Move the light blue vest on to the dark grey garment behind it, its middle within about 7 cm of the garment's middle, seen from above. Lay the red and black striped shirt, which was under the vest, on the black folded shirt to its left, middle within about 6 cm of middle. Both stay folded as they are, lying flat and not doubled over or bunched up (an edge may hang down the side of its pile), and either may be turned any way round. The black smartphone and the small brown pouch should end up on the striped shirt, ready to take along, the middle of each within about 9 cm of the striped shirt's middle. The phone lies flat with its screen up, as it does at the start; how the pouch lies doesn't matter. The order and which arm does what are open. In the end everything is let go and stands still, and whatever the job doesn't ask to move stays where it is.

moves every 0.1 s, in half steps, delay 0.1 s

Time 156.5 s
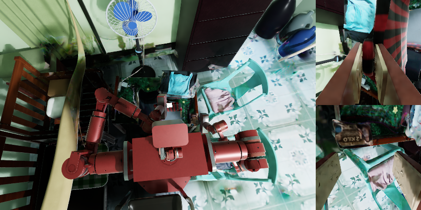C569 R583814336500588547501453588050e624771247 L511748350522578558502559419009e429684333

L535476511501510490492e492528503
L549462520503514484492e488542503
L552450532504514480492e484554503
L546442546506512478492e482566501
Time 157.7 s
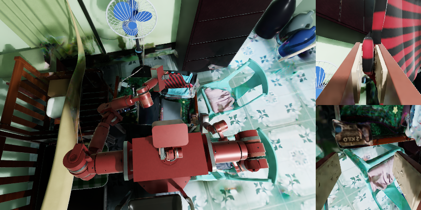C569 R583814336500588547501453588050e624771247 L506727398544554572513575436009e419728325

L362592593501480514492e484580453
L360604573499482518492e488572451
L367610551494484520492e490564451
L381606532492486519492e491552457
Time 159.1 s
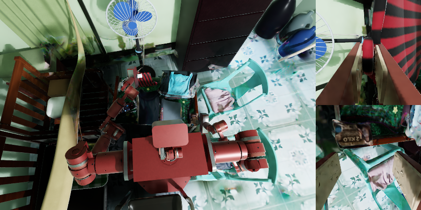C569 R583814336500588547501453588050e624771247 L460764417516564575507575434009e413751309

L510542449494496500492e471514482
L516566421490498499492e458520471
L523590393484498499492e449524462
L525612366480500498492e443526455
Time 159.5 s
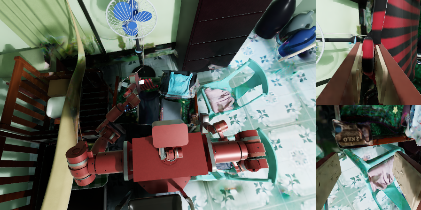C569 R583814336500588547501453588050e624771247 L464776401516568571510571430009e405754303

L523626341476502498492e440526449
L518632323472500498492e444522447
L511626318470500500492e450518450
L502606332470500502492e457514456
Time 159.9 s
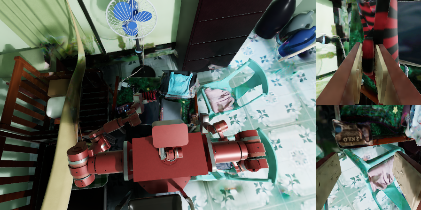C569 R583814336500588547501453588050e624771247 L469799370517579559512558419009e395758294

L497578365476500500492e469508465
L495546417486500499492e478504478
L497518468e493502491
L500502494
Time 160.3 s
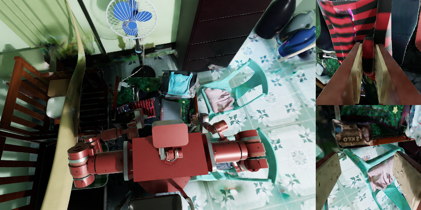C569 R583814336500588547501453588050e624771247 L469814346517587546512545411009e389760288

hold
hold
hold
L504516494e500498504
L514554481496498496492e495494508
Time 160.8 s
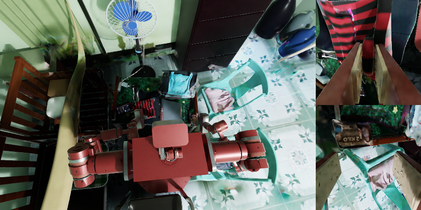C569 R583814336500588547501453588050e624771247 L469814345518587547512545412009e389760288

L519596461493496493492e491490511
L508620447491496493492e489488513
L496612446491498493492e487490511
L491576461492498495492e491492507
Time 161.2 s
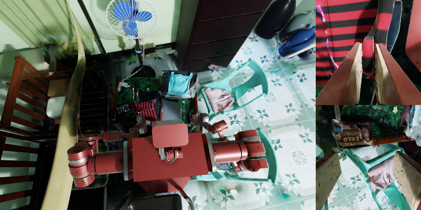C569 R583814336500588547501453588050e624771247 L473835336523588542517539410010e387758290

L487536483e496498504
L498506498
hold
hold
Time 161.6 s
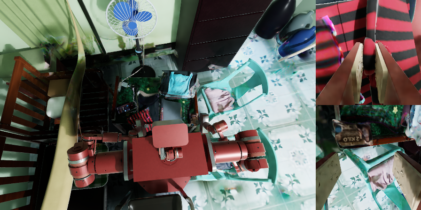C569 R583814336500588547501453588050e624771247 L470841333521589540519537409009e386758291

hold
hold
L503490508502500502492e504500502
L511462533506500502492e512502505
